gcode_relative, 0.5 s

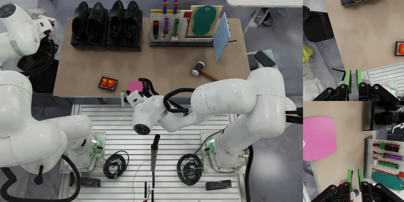R 260 33 142, 85 -5 -53, 53 0 85, 10. L 382 505 262, 18 -2 -98, -17 -98 -1, 10. Camera -262 12 1175, 39 0 -92, 0 -100 0

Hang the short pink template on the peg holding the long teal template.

T1 G91 G1 X-23.7 Y31.0 Z-48.7 A0.3 B-5.2 C0.2 S10.2
T2 G91 G1 X0.0 Y0.0 Z0.0 A0.0 B0.0 C0.0 S9.6
